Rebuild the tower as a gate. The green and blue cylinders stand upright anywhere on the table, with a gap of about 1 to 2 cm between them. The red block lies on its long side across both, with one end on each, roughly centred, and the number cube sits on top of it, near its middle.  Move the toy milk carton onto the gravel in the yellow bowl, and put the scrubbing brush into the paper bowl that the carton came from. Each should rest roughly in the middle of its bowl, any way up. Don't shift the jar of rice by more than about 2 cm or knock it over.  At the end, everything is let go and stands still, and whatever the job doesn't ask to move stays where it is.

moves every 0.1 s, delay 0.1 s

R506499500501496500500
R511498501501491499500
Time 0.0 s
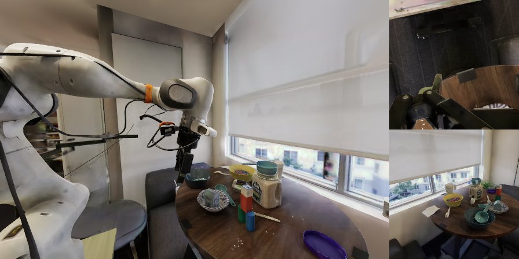C504 R484553356472596496476497597088e391484323

R522497502503484498500
R531495502503478497500
R538494502503475497500
R542493501503473497500
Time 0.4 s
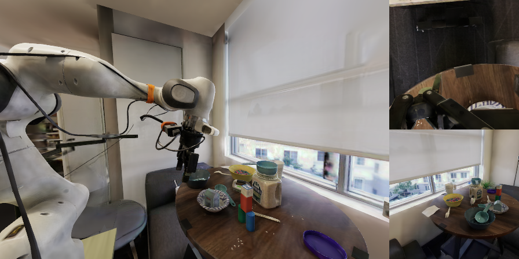C504 R489552357474597495460494591088e394484324

R543493501503472497500
R544492501503472497500
R544492501503472497500
R543492502503472497500
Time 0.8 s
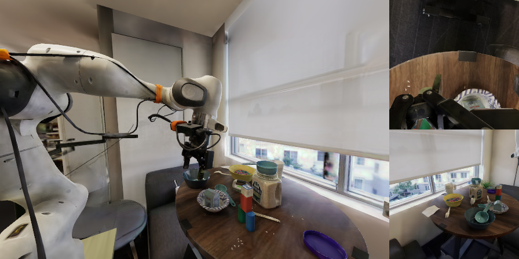C504 R500551358478597493437491577088e401483326

R543492502503471497500
R543493502503471496500
R544494501503471496500
R544495501503472496500
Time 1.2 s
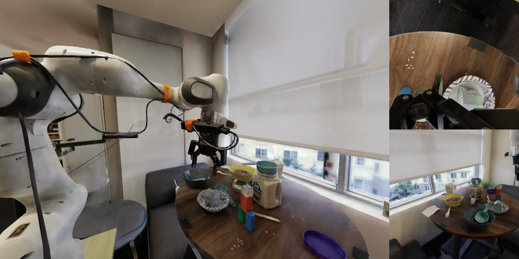C504 R510550359484598493418490556088e408484328

R543496501503472497500
R544497501503472497500
R544497502503471496500
R544498502503471496500
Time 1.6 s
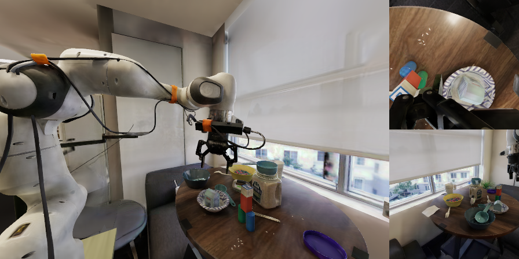C504 R521549360488599493406491532088e414484330

R543499503503471496500
R543499503503472496500
R543500504503472497500
R543500504504472497500
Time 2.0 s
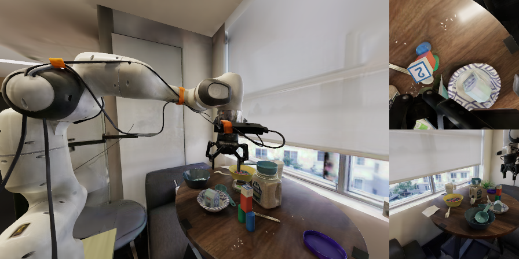C504 R531550360494600494400494505088e420486333

R541500505504473497500
R538500505505476497500
R533500505505480498500
R524499504504486499500
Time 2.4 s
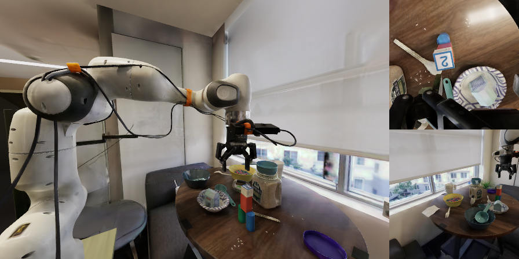C504 R540551361497600495402496480088e426487335

R521498503503489499500
R519498504503490499500
R518498504504490498500
R518499504504491498500
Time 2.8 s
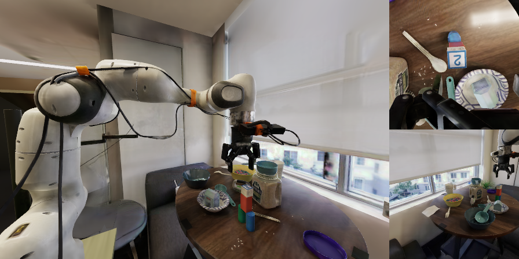C504 R544551361498600496405497470088e429488336

R518499503504491499500
R517499502503491499500
R516499502503492499500
R513499503503495499500
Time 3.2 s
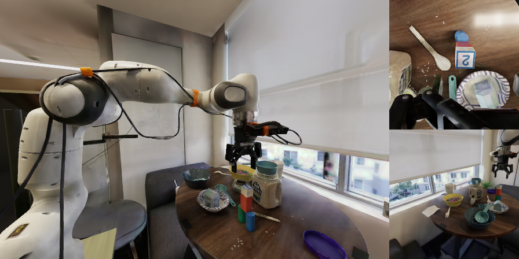C504 R547551361499600498407498463088e431489336

R510499503503497499500
R508498503502498499500
R507498502
R507498502
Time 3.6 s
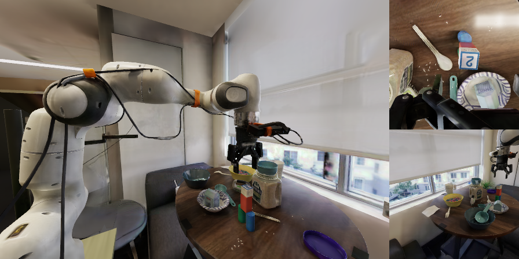C504 R548551361500600498408499462088e432489337

R507498502
R506499502
R504500501
R502500500
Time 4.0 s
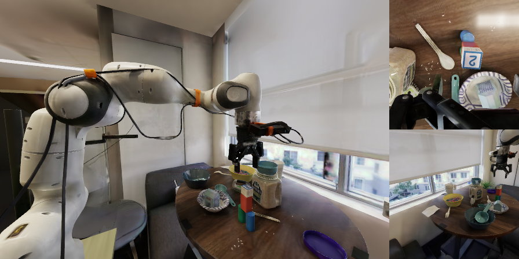C504 R549551362500600499408500460088e433490337

hold
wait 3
R499511499500501500500
R499523498500503500500
R498535497500505500500
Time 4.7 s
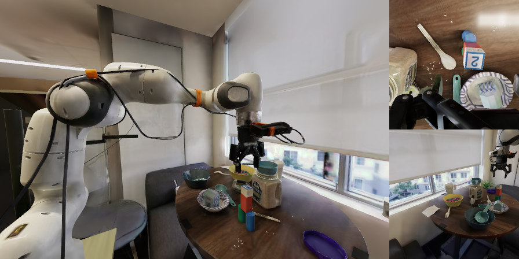C504 R550552362501600500408500460088e433490337

R496544496500506501500
R495542496500507501500
R493538497500507501500
R493528498500506500500
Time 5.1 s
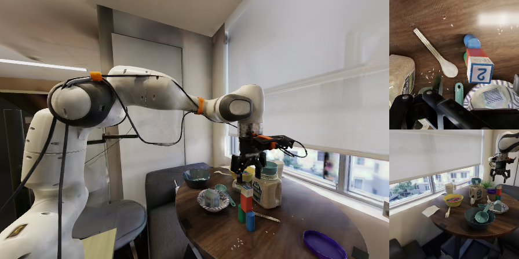C504 R551563361500600499407500464088e434490337

R493521498500505500500
R493512499500504500500
R493507499501504500500
R494503500501503499460
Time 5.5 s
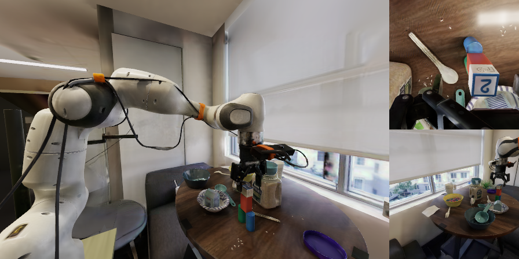C504 R551568360499600500406499466088e434490337

R494502500500503499460
R493502500500503500460
R492502500500503500460
R492501500500502500460
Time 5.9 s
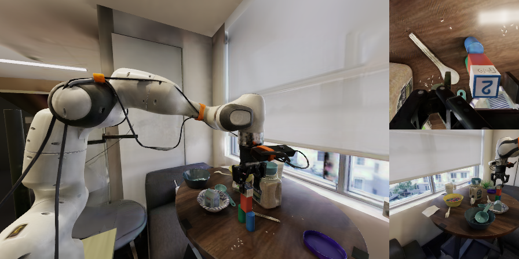C504 R551569360500600500405500467058e434490337

R494500500500501500460
R495498501500500500460
R497498501500500499461
R499499501500500499469
